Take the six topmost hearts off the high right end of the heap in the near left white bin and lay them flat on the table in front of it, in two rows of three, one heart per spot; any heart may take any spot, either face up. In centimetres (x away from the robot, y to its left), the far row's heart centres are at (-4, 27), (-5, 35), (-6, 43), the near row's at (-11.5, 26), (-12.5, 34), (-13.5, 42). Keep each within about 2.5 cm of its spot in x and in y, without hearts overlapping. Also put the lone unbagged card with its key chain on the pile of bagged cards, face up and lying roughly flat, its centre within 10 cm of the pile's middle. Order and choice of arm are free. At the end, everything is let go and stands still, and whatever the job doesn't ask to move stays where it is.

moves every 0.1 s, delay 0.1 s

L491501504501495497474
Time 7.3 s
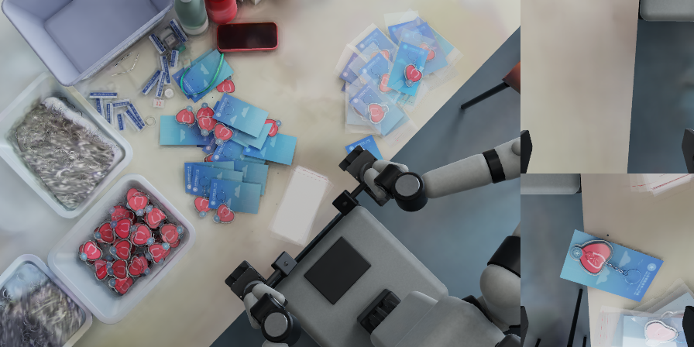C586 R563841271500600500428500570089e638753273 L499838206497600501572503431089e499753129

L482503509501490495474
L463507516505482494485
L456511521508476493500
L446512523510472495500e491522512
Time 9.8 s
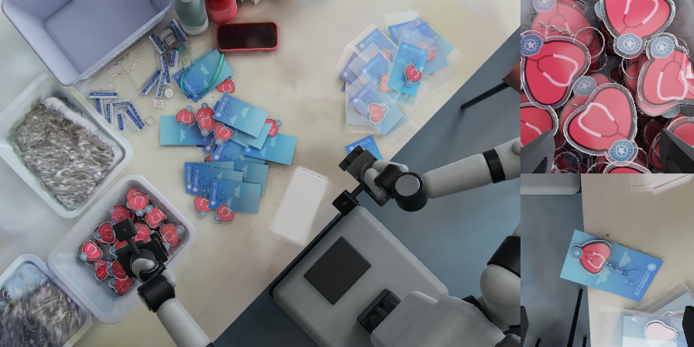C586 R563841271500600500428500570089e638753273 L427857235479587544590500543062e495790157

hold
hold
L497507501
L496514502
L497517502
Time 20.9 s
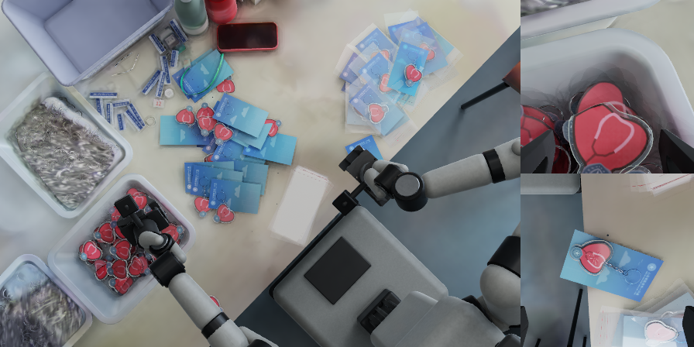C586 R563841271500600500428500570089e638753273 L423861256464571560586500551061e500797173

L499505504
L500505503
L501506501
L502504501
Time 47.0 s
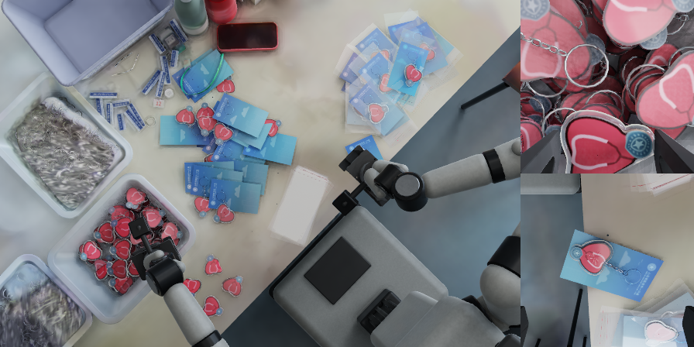C586 R563841271500600500428500570089e638753273 L437864228489597521590501543051e495790162

L503502500500500499493
L503498500500500499493
L502494500500500500493
L502479498
L500465499
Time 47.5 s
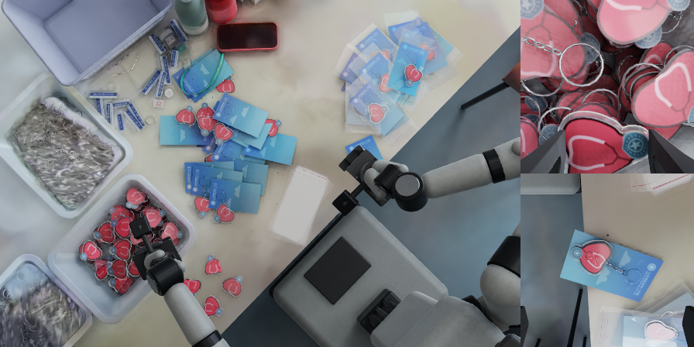C586 R563841271500600500428500570089e638753273 L440863228492597522591499542048e495789161

L497465489
L497472483
L497485485e497491484
L498498489e498493494
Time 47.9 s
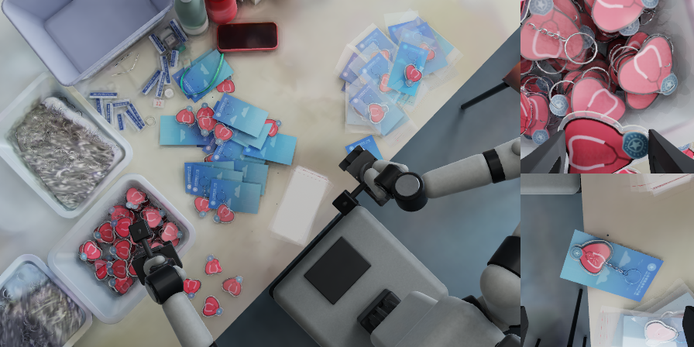C586 R563841271500600500428500570089e638753273 L440853225490597523591500542048e493787156

L497498497
L495493502
L495493502
L496494501
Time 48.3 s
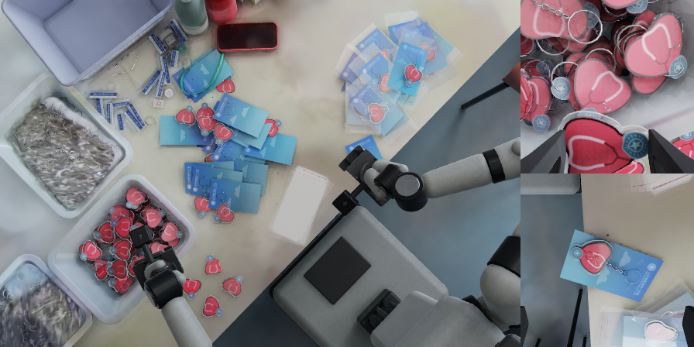C586 R563841271500600500428500570089e638753273 L440854223491597521591500542048e493786154

L497495500
L499498501
L499498501
L499498501
L499498500
hold
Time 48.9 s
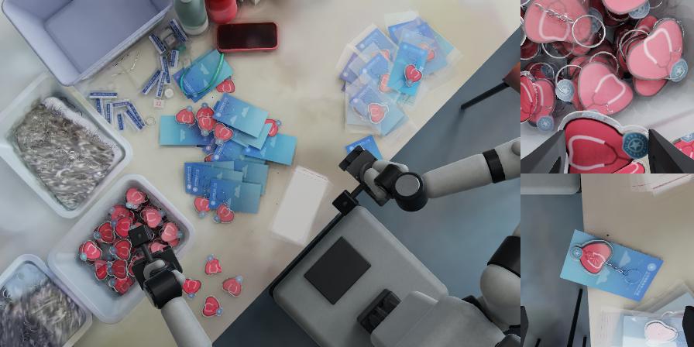C586 R563841271500600500428500570089e638753273 L440853223490597521591500542048e493785154

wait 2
L504500489500499499490
L507500479
L513504454498497500490
L521510436497495499490
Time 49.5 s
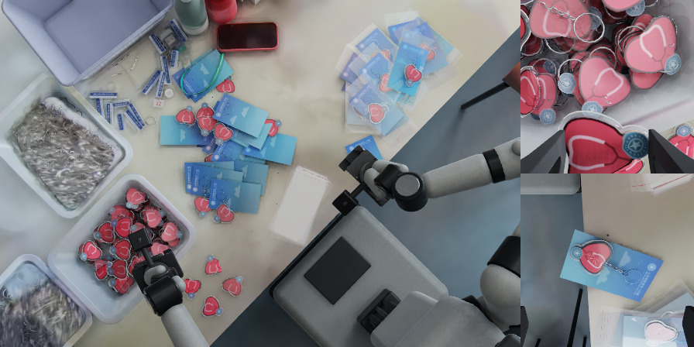C586 R563841271500600500428500570089e638753273 L441850220489596524590500543048e494786148

L525517425496495498490
L526524424496495498490e518487434
L527535429497496498490e517476441
L524539431496496499490
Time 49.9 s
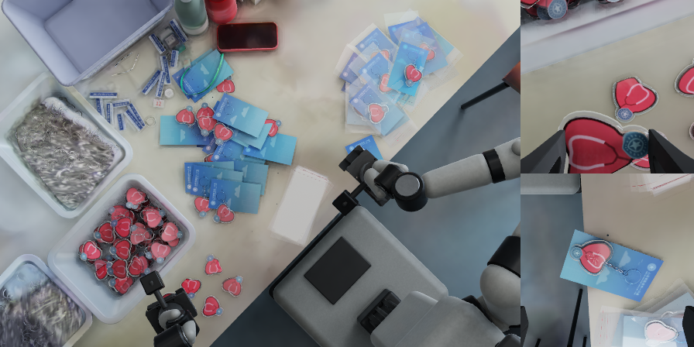C586 R563841271500600500428500570089e638753273 L449853196488596524587499549048e499787125

L519552443496497499490
L522565455496498497490
L517557472498499497490
L508541485
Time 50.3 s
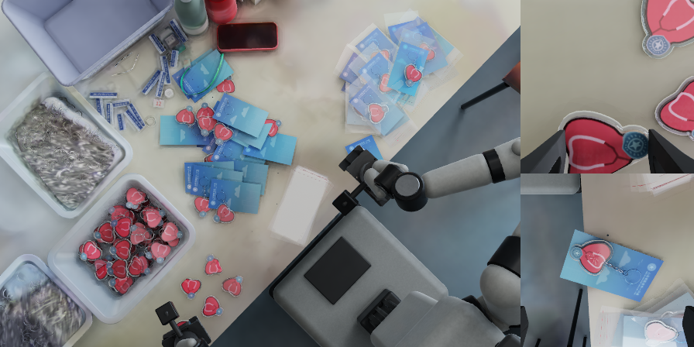C586 R563841271500600500428500570089e638753273 L456874176487597519585501552048e505784113

L501521498
L498510502
L499504501
L500503499
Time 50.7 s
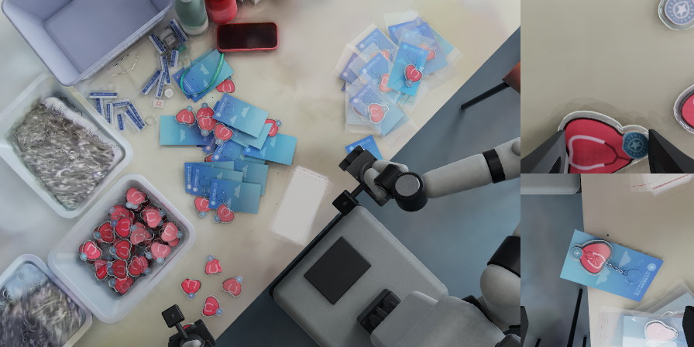C586 R563841271500600500428500570089e638753273 L456879175487597520585501552048e506788113

L502503499
L502503499
L502503499
L502503499
L501502499
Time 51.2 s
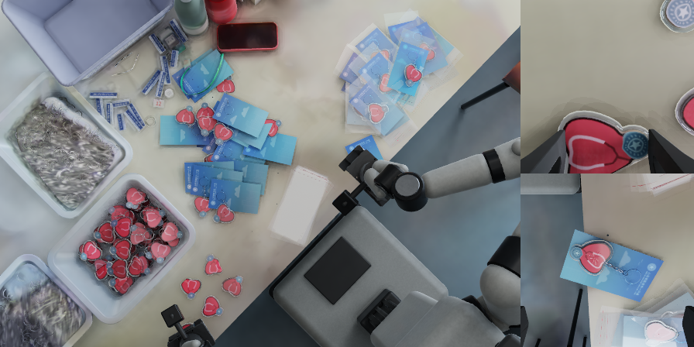C586 R563841271500600500428500570089e638753273 L456880176487597520585501552048e507788113

hold
hold
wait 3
L500500500499500500517
L500499500499500500517
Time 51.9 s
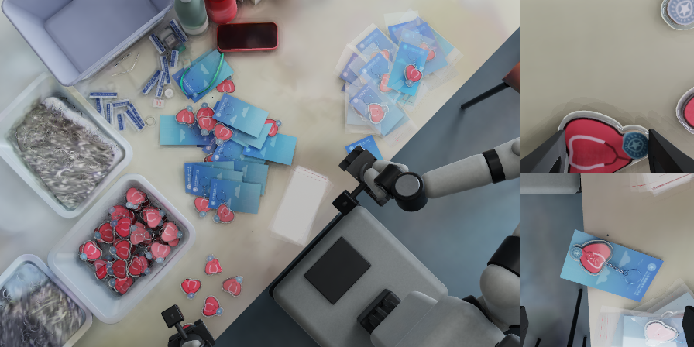C586 R563841271500600500428500570089e638753273 L456880175487597520585501552049e506788113

L500489500502499501513
L499479500504498503500
L494461506508497507500
L495452510510495508500
